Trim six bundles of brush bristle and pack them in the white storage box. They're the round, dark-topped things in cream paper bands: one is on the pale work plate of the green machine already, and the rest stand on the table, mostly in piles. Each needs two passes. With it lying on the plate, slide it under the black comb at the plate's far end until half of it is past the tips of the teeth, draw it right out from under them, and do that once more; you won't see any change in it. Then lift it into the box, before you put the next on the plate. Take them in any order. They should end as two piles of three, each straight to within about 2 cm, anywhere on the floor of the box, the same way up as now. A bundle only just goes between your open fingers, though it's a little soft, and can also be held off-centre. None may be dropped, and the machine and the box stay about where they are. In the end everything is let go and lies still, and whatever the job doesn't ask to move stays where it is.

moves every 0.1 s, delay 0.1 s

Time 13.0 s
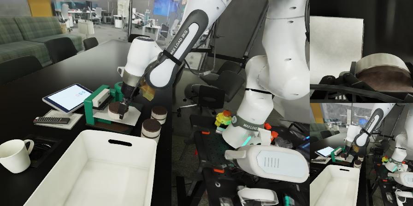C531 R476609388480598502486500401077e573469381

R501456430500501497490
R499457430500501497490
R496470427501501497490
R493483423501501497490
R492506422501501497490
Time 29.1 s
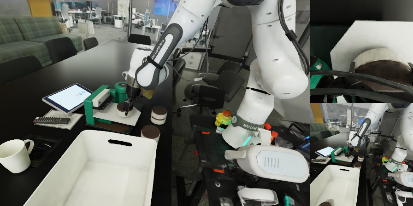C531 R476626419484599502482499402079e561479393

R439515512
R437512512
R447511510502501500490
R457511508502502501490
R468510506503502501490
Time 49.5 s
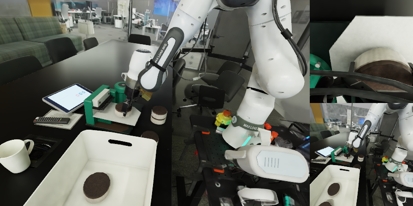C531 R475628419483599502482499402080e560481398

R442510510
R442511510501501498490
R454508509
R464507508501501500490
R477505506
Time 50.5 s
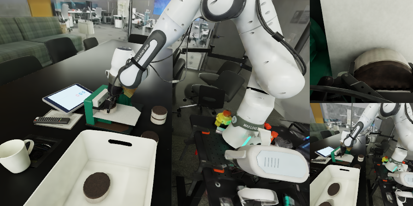C531 R453628423479598502483499401080e553490400

R575503486501501496490
R585503485500501495490
R579505486500501493490
R571506488499501491490
R542508493499501491490
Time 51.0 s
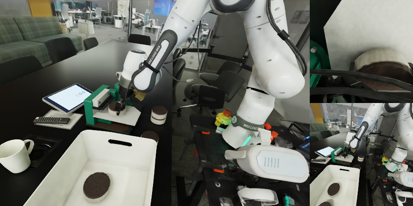C531 R468628420479598503482500402080e557484399

R518509498499501493490
R492509503499500494490
R473509506499500494490
R455508509500501495490
R441509512500501496490
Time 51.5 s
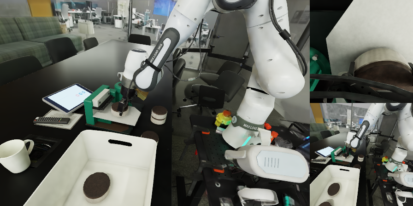C531 R469628420482598502482499402080e558483399

R450508509501501498490
R462506507501501499490
R476505505
R485504503
R505504499
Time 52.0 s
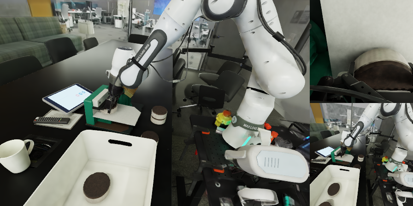C531 R454628423481598502483499402080e552490400

R521504496
R540503493
R559503489501501497490
R575503486501501496490
R585503485500501495490
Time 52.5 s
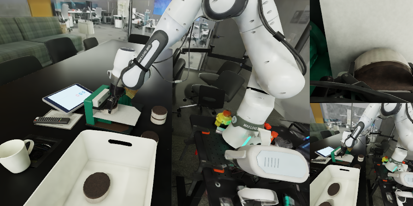C531 R456628422479598503483499402080e553489400

R579502486500501495490
R570501488500501494490
R555496490500500495490
R543491493500500495490
R532488495500500496490
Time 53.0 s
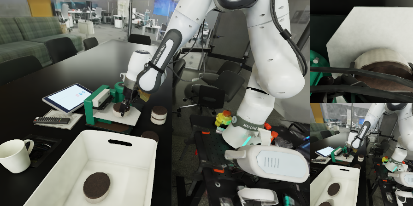C531 R474628419480598503482500402080e560481398

R523485497
R516486499
R513488500
R513491500
R512492500
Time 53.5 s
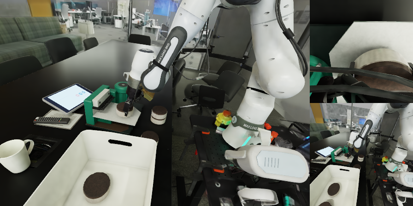C531 R478626418481598503482500402080e563478397

R512493500
R511493500
R508494500
R504496500
R501499499
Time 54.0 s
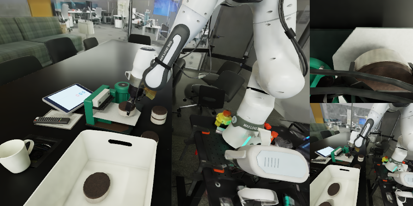C531 R480624418483598503482500402080e565477397

hold
R499503499
R498503500
R498502500
R498502500
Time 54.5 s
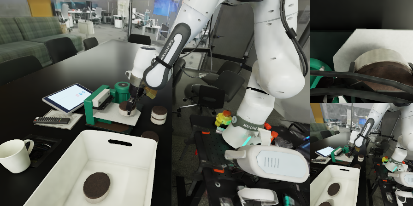C531 R481624418483599503482500402080e565476396

R498502501
R498502501
R498502501
R498502501
R498495497
R497488494
R495474478
R495461464
R494448445500500500490
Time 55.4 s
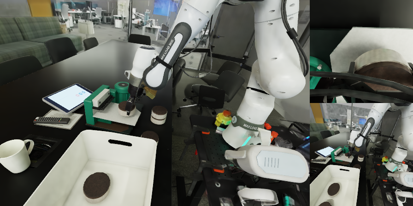C531 R480622415483599503483500401080e567475394

R496441432
R499442423499500500490
R501446420
R502456419500500500490
R502464418
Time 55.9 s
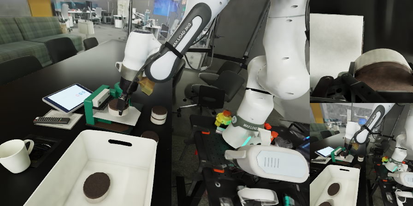C531 R475604389483598502486500401080e576468384

R500474416
R497480414500501500490
R493488413
R490493412500500500490
R488502412
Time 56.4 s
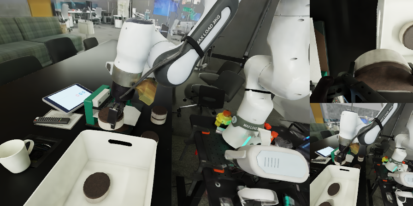C531 R475595355482598503488500401080e580466375

R485510411
R484523413499501499490
R482532414
R482546420500501499490
R482556424
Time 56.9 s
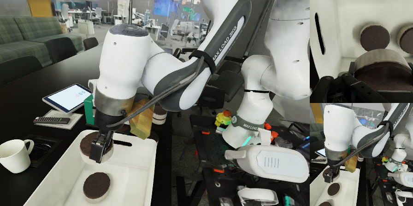C531 R472599323482598502490500401080e572472365

R483566431
R483572437500501499490
R482568446
R481562453
R481549465498502502490
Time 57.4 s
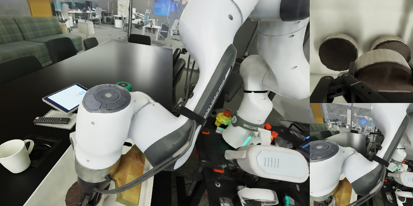C531 R471622300485599503491502400080e559488352

R483538473498502502490
R486526483498502503490
R488518489498501503490
R491512492498501502490
R493509493498502502490
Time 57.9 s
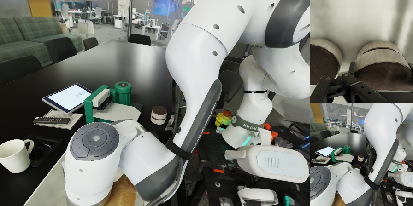C531 R468635293485599504491502400080e554499346

R494506493498502502490
R494504493498502502490
R495503493497501502490
R496502494497501502490
R496503494498501501490
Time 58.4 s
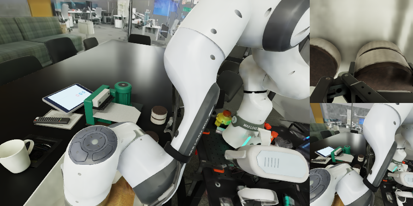C531 R467636293484599504491502400080e553501345

R497503495
R497503496
R498502496
R498502497
R499501498
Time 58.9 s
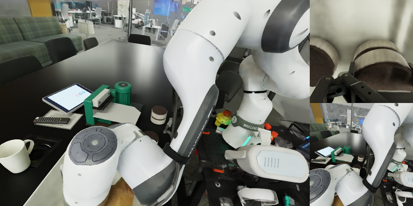C531 R467636292483599503490501400080e553501345

hold
hold
hold
hold
R501500499499500500514
R501500500499500500509
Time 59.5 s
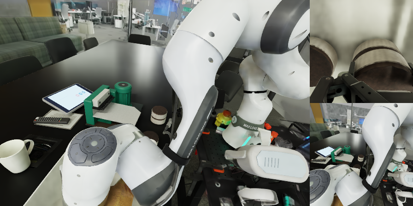C531 R466637292483599502490501401080e553502345

R501500500499500500509
R502500501500500500505
R502500502
R502500502
R502500502
R502500502
R502500502
R502500502
R502500502
R503489501
R505478501
R509461508500501500500
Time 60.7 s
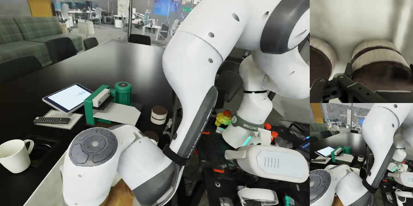C531 R466637291483598502490500400089e553501345

R515447515500502500500
R524437534500504499500
R532433551501506498500
R540436568501508497500
R546440577501509497500
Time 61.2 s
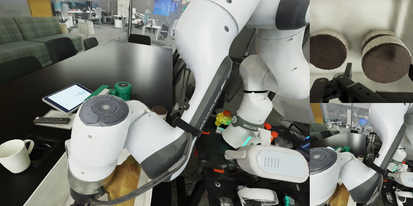C531 R469618301480598502486499401089e561486353

R551448582501510497500
R554454583500510497500
R554463585500510497500
R553469585499509498500
R551477585499508499500
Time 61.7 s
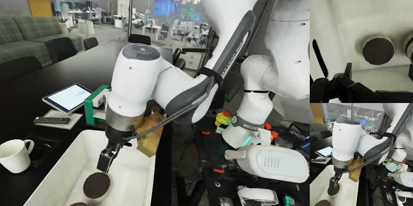C531 R481605328483598506474501403089e575470365

R550483584498508500500
R549489583498508500500
R547492582498507500500
R545497581498507501500
R543500581498506501500
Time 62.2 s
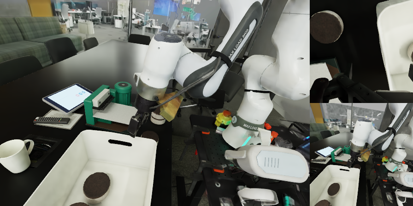C531 R497602360485599508463502407089e590461376

R542505580498505501500
R540509580499505501500
R538514579499504502500
R537518578499504502500
R535523577499503502500
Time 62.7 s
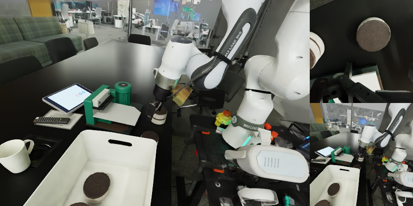C531 R513608391486599508454501411089e597459384

R533528576500503501500
R531533575
R529537575501502500500
R524535567501502500500
R519533558
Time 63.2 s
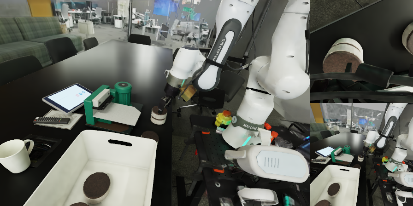C531 R527617418485599508449500414089e592461391

R511525543500501500500
R503518532
R496510520
R493505513
R492502509
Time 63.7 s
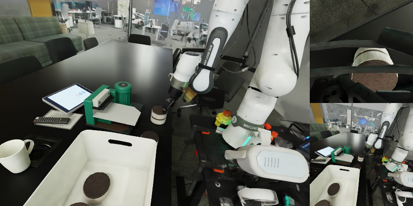C531 R533625430486599508447499416089e585465401

R493501508
R494500509
R494500509
R495501508
R497501505
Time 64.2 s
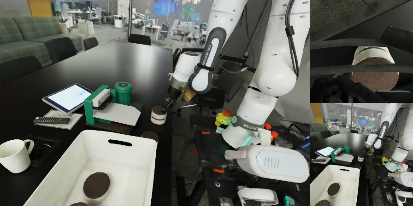C531 R532625432485599509448500415089e585466401

R499501503
hold
hold
hold
hold
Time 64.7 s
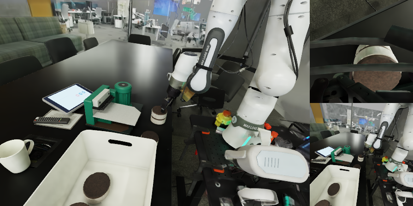C531 R531626433485599509448500414089e583467402

hold
R501508499
R501517499
R501527499
R500536500
R494534504
R487530509
R484520512
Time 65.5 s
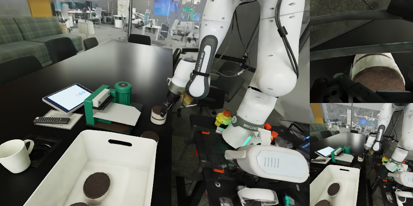C531 R531634432485599508448499415089e576472406

R483512512
R488506509
R493503505
R498502502
hold
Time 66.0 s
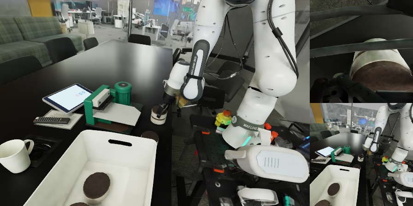C531 R527638435485598508448499414089e571476409

hold
hold
R500501500501501499460
R500500500501501499460
R500500500500500499460
R501501500500500499460
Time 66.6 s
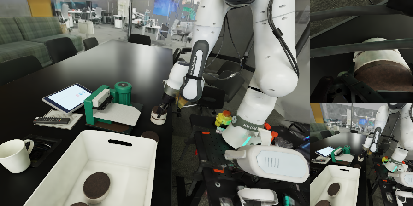C531 R527638435485598509448500415080e570476408

R501501500499500500460
R501501500499500500460
hold
hold
hold
hold
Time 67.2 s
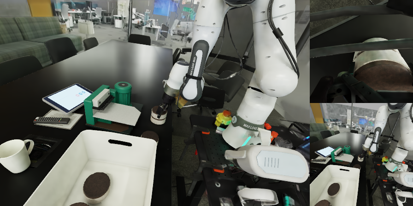C531 R527638435485598509448500415080e570476408

R501491500
R500481500
R492463496500497499490
R484446493501495500490
R465438486501491501490
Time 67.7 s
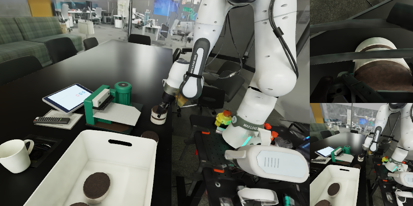C531 R526636435486599508449499414080e573474408

R452437481502488501490
R438453476502484501490
R428470473502482501490
R423489471501482501490
R421502471500483500490
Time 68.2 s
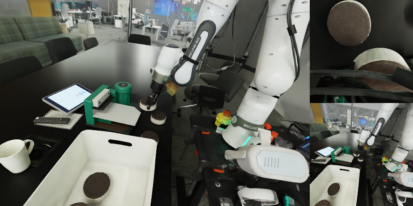C531 R506619428484599506464500407080e581468402

R428512474500485500490
R436518478500487500490
R452518484500490500490
R466516489501493500490
R479510494501495500490
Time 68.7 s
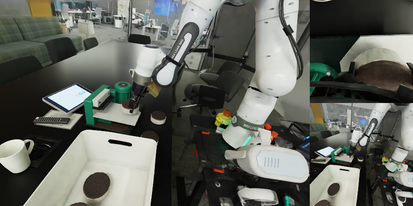C531 R484623419483599503478499402080e570475403

R488504497501497500490
R493499498
R495496498
R496495498
R497495498
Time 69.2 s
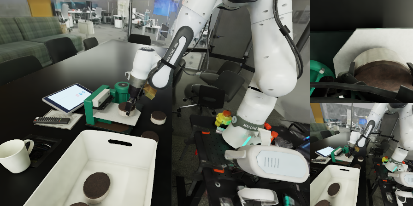C531 R480625419484599502480499402080e566478405

R498496498
R499496498
R500496499
R501497500
R502497501
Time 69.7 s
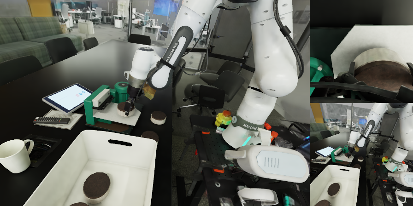C531 R479625418483599503482500402080e566478404

R502497501
R502498500
R502499499
R502500499
R503500499
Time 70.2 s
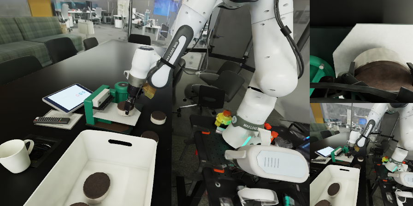C531 R479624419483599503482500402080e566477403

R503500499
R502500499
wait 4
R494507500
R488515502500500499490
R478519503
R467524505499500498490
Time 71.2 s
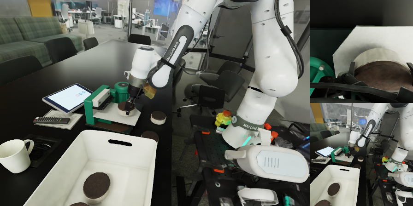C531 R479625418484599503482500402080e566478404

R453521508
R443518510
R437515511
R436513510
R446512507499500501490
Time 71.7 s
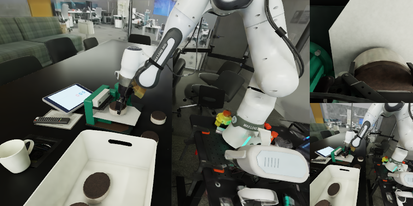C531 R466627421485599504482501402080e560484405

R456511505499500502490
R467510503
R476508502
R496508499
R513507496
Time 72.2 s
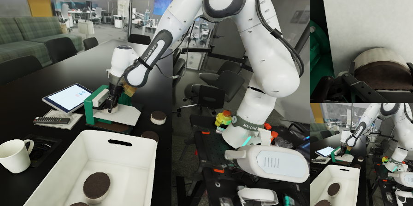C531 R455627423484599504482501402080e555489406

R532507492
R548505490
R561505488
R569504488
R561506489499501498490
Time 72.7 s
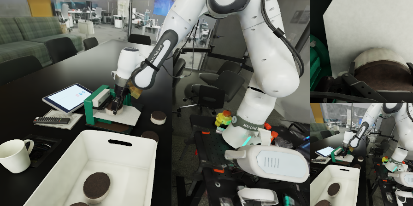C531 R465628421483598503482500402080e558486405

R552507491499501497490
R523509496
R498510501
R472510505
R453510509
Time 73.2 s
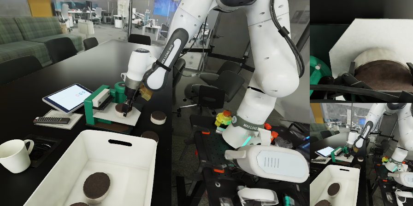C531 R476628419485599503482501402080e562481404

R438510511
R430512510
R440513507499500501490
R445510506499500505490
R443508506500500508490
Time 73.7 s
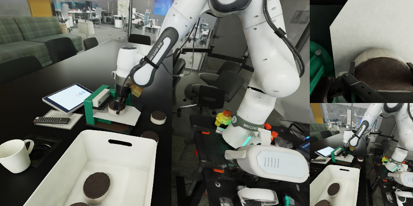C531 R467627422491600504482502402080e558486404

R442507506500500510490
R460507503500500509490
R488508499499500507490
R517507495499500505490
R539506492499500503490
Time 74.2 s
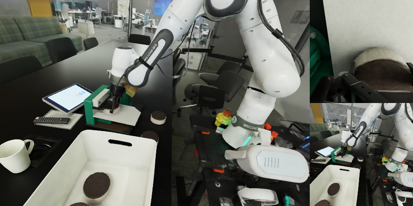C531 R458628422485599504482501402080e556488405

R555505490
R567505488
R560503490
R550502491
R535497494
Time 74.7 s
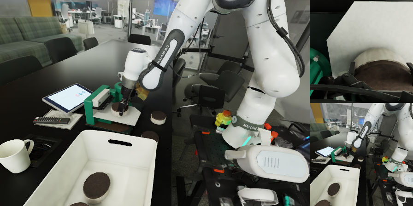C531 R473628419484599503482500402080e561482403

R523492497
R512489499
R505487500
R501491499
R500495499
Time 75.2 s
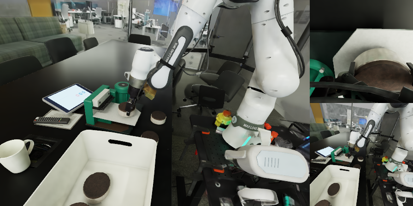C531 R481625418485599504482501402080e566477402

R499499498
hold
R498501499
R498501499
R498501499
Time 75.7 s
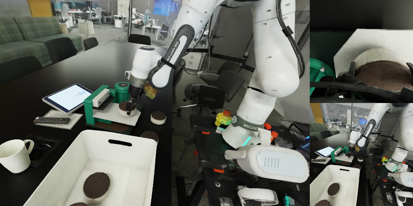C531 R481624418485599504482501402080e567476402

R498501499
R498501499
R498501499
hold
hold
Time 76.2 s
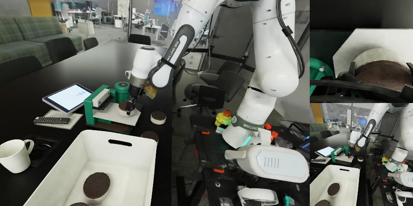C531 R481624418483599503482500402080e567476402

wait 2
R499494498
R499487495
R498473482
R497460470501499500490
R499448452
R501441439501499498490
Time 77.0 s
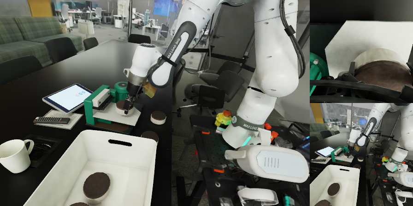C531 R478619413481598502483499401080e569474400

R503442427501500497490
R504446423501500497490
R504455421501501497490
R503462421502501497490
R502471420502501497490
